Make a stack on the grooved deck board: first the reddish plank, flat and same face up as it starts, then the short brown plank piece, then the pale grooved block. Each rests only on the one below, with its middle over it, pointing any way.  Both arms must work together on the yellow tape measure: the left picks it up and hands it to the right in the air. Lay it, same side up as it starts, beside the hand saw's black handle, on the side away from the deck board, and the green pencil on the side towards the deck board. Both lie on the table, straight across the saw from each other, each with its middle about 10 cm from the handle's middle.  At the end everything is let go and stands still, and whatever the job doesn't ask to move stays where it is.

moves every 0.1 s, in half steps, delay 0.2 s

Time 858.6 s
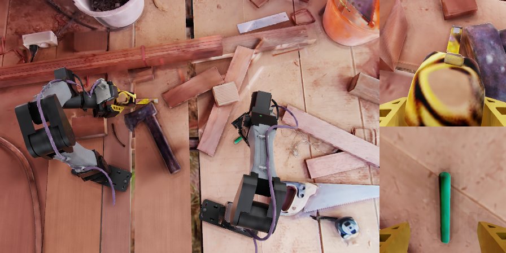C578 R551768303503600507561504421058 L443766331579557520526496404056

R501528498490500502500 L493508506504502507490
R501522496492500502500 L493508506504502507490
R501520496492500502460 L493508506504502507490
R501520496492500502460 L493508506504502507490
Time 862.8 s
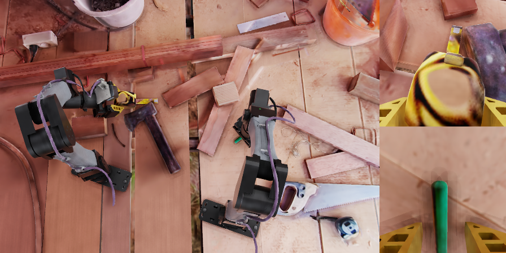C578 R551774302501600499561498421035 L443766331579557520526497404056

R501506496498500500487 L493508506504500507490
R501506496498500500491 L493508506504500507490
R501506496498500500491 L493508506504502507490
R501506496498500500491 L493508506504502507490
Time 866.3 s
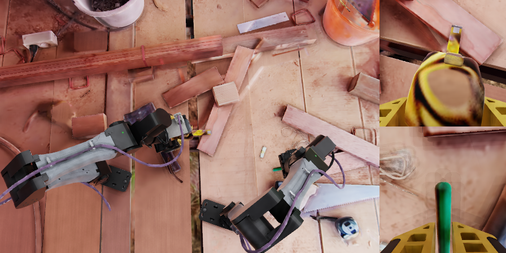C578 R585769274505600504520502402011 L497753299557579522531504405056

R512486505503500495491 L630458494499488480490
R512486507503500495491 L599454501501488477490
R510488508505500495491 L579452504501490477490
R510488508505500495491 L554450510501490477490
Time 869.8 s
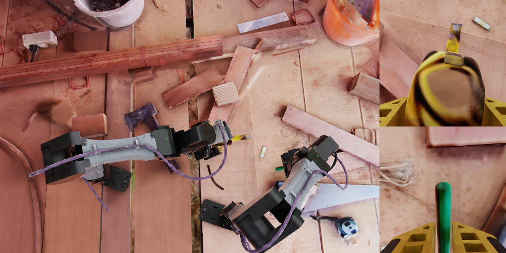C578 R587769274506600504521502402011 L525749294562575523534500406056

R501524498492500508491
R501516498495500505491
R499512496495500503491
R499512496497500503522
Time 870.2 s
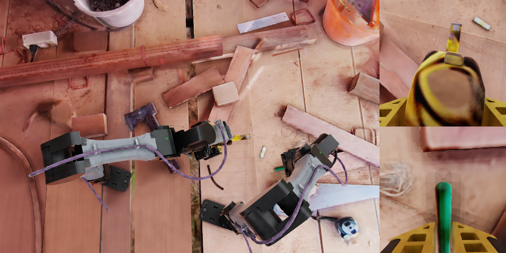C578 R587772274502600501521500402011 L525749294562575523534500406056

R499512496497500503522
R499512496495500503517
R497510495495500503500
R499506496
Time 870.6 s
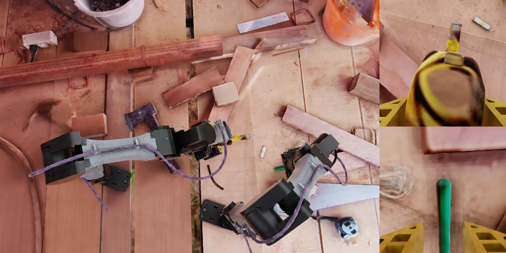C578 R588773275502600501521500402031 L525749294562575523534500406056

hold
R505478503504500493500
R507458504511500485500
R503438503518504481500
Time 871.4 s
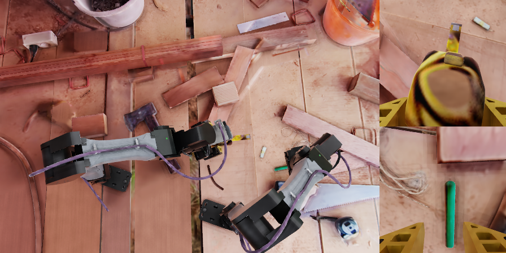C578 R590764277513599510520507402031 L525749294562575523534500406056

R363442539505508556540
R340440563496502577530
R327446568485500594510
R323462559471498602505
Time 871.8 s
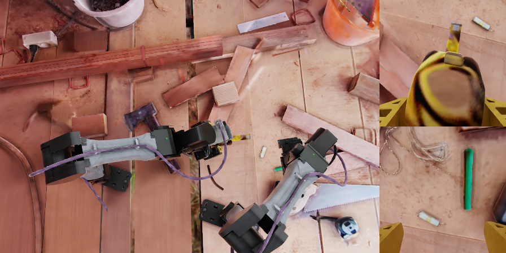C578 R579753282504599515516515402073 L525749294562575523534500406056

R326466546462496600500
R353468529462496583500
R375470518463496570500
R405476500467500553500
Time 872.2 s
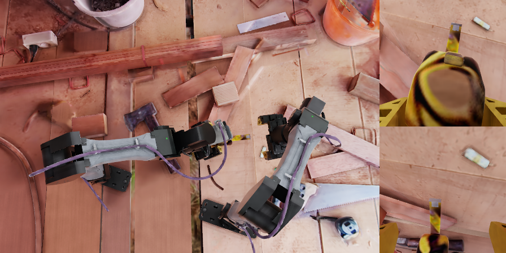C578 R559750296464593505517511402080 L525749294562575523534500406056

R428480490470500540500
R448480481478502528500
R460480481482504521500
R467480481486504518500
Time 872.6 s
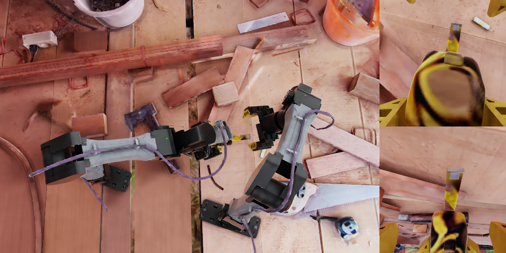C578 R548750300446584493519504402080 L525749294562575523534500406056

R469482483487504515500
R471482482487504515500
R471484482487504515500
R475486483489502513500
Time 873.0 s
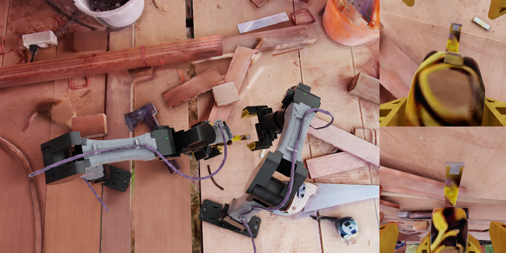C578 R547749300444582492519503402080 L525749294562575523534500406056

R483490488492502508500
R489494490493500506500
R495498495
hold
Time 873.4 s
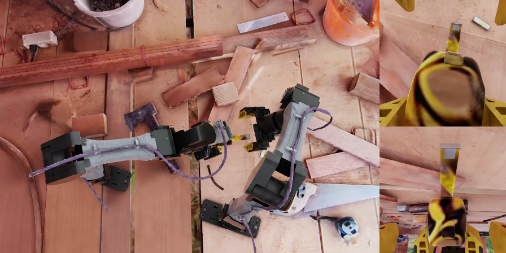C578 R544747298440579490517500402080 L525749294562575523534500406056

hold
hold
hold
R499504506503502497500
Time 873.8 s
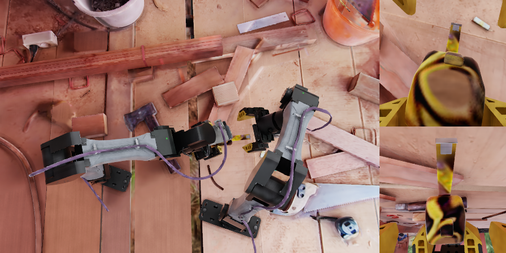C578 R544747298439578488517499402080 L525749294562575523534500406056

R495510514507504496500
R485516514508506498500
R474522512510506498500
R462528503508504498500
R453528495510502498500
R457520494512500497500
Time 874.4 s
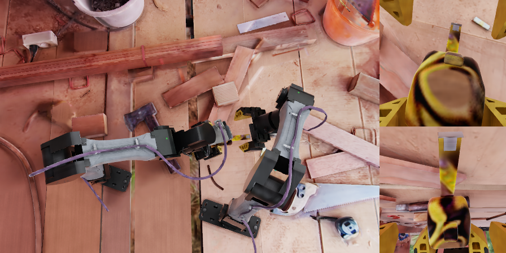C578 R540749298438577487516497401080 L525749294562575523534500406056

R461514493512500497500
R475510498511500495500
R483510498511500495500
R492506502511502495500
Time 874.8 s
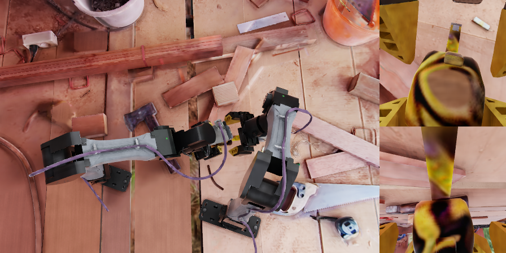C578 R533752295437576484518495402080 L525749294562575523534500406056

R499504504514502497500
R501500506514502497460
R501500506514502497460
R501500504514502497460
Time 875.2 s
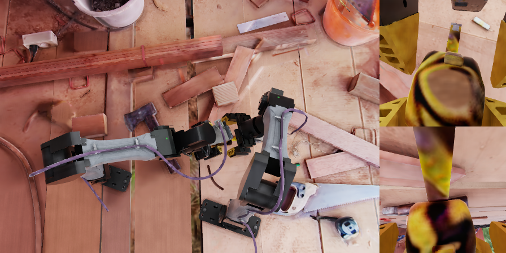C578 R531754294437576483518494402080 L525749294562575523534500406056

R500500502511500495460
R503498503511500495460
R503498503508500498460
R503500503506498499490
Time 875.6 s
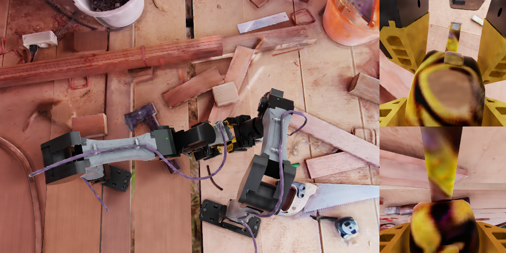C578 R531754295438577486517496402053 L524749294562575522532501405056

R503500503
R500500502
hold
R502500501 L500500500498496499521
R502500501504494499490 L500500500498496499521
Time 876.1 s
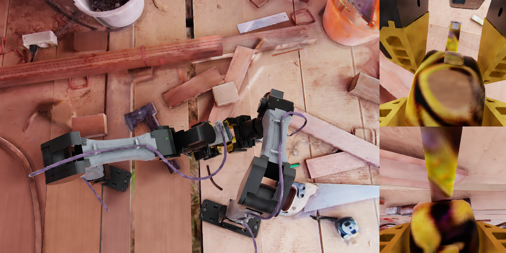C578 R531754295438578487516497401053 L524749294562575522532502405056

R510500500504492499490 L500500500500496500519
R518500496500494498490
R536500497495498497490 L498502500505504503500
R554498502491504498490 L498502500505504503500
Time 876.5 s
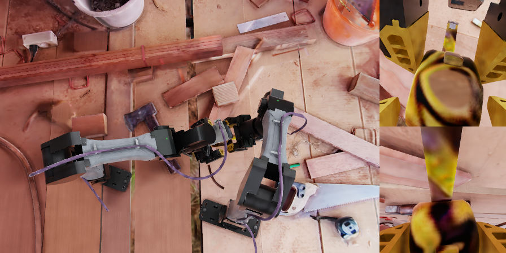C578 R531754296439579489520502402053 L525749294563575522535498406075

R581494493489520498490 L498502500505504503500
R596492479484532500490 L498502499505504503500
R599488439478550501490
R597478413478564501490
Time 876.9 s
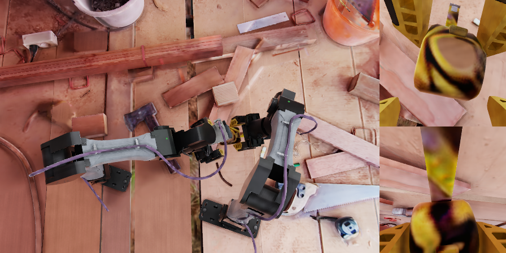C578 R540753297441581496516507402053 L525749294563575523535499406075

R578468379478578501490 L499504504503508505500
R557460353478590501490 L498504511502512508500
R536460348476600504490 L504500532503514512515
R522464353477606508490 L505500556504512516515
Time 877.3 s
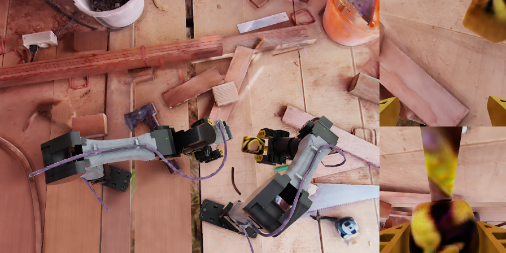C578 R559751285446583516481506402053 L525749294563574523533502406075

R514474369478612509490 L508502586503508522507
R509480383479614513490 L508506603502506526500
R519492399480618513490 L508506611500504527500
R532500408483622514490 L508506611500504527500
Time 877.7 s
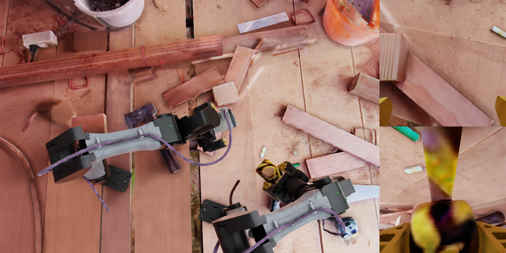C578 R567745262469586540431508428053 L527745307560575528532509406090

R547510413484622512490 L503512590495504524500
R564516415486624510490 L502516569493504520500
R581524411487622505490 L497524540490506517500
R594528404488622503490 L497526521489506515500
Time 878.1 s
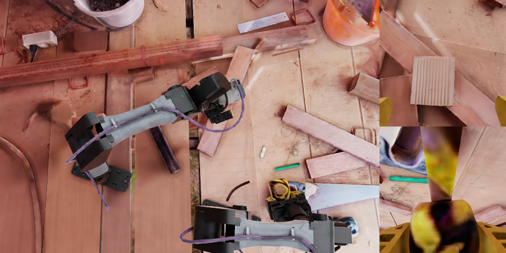C578 R572743248493589546404506474053 L531741326554577534534517408090

R596534395490616500490 L494528501486506511500
R595536391490610500490 L494528493488504509500
R576550397493594504490 L493530489487504507500
R562560407497580505490 L496528491487502505500
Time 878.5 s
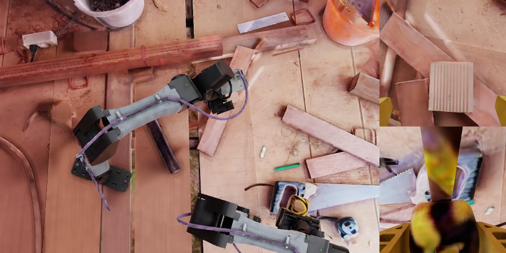C578 R582747235518591538405506530053 L532740334550579535533520408090

R537566430500560508490 L496528491487502505500
R522564447500544510490 L496528491487502505500
R512550466500530510490 L496524493489502505500
R507540478500522508490 L497514497492500502500
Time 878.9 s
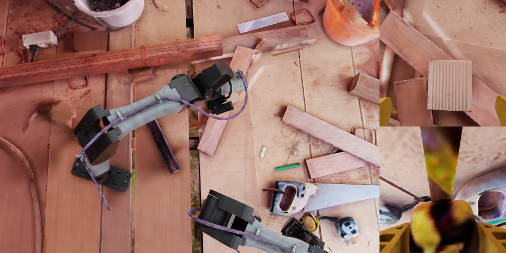C578 R589755223528592527423504564053 L531740333550580534532519407090

R508526482499516506490
R508518484499514504490
R510512483499512504490
R508512484499512504490
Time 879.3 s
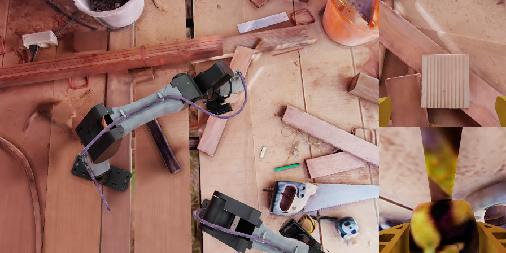C578 R588761221526593526428501570053 L531744332548583529531515406090

R506512484499512504490
R506512484499512504490
R505510486499510504490
R502506491500508502490
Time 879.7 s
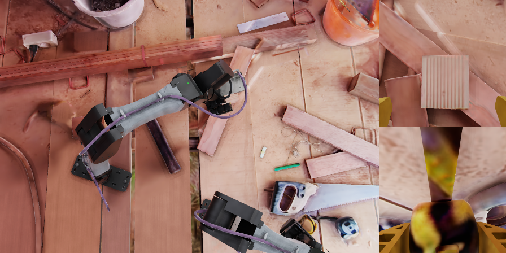C578 R589761221526593526429501570053 L531743332548582529531515406090

R501502496
hold
hold
hold
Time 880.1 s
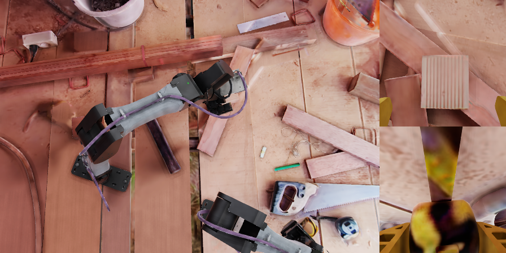C578 R589762219527593524432500574053 L531743332548582529531515406090

hold
R508500500501494494490 L502506501500500502500
R520500499503490485490 L505512503
R518512498504490483490 L508532508497502505500
R514522499506490482490 L511548510494500508500
R503530503509492487490 L513566513492500510500
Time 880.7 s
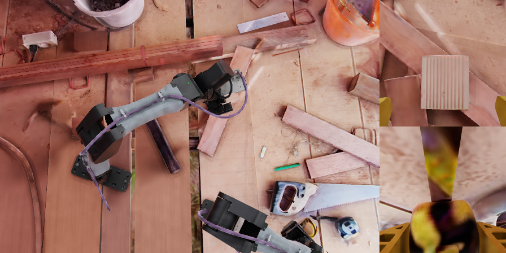C578 R590763218528593524433501574053 L531744332548583529531515406090

R497530505510494491490 L515576513491502513500
R498522507509494494490 L517570510492502510500
R500514508507494494490 L516560508494502508500
R504508509505494495490 L513540503495502505500
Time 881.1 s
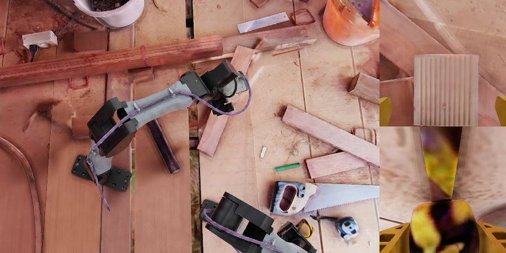C578 R588769217530592527433499574053 L533755335542587526531513406090

R502508510505494495490 L513524503
R502508508503494495534 L510510500
R502506508503494497534 L506506499
R502506508501492498529 L506506499
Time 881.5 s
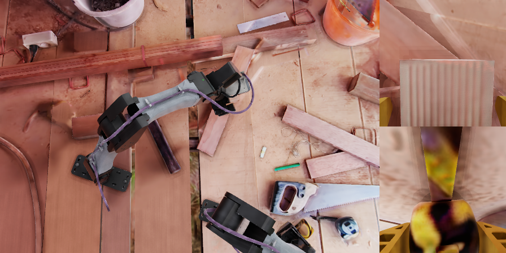C578 R588769217531591528434499575053 L534761336539589523531512405090

R500502508504492499500 L506506499
R500502508502494500500 L506506499
R499500506 L506506499
R499500504 L506504499
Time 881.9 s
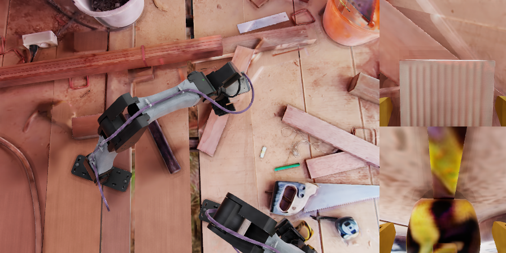C578 R589770217532590529433500574086 L534761336539589523531512405090

L504504499500502500460
L504502499500502500460
L504500499500502500460
L502498500500502500460
